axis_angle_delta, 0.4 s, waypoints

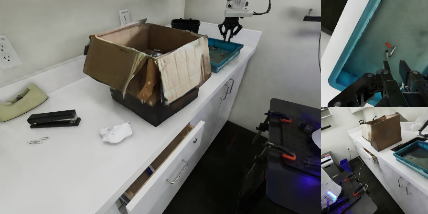R 506 -469 100, -1 0 -100, 95 31 -1, 22. Camera 398 623 439, 35 -68 -64, -89 -45 -1

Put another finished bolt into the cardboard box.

position: 1.0 -3.0 -8.7; rotation: -0.07 -0.15 0.99 2.4; gripper: 2.2
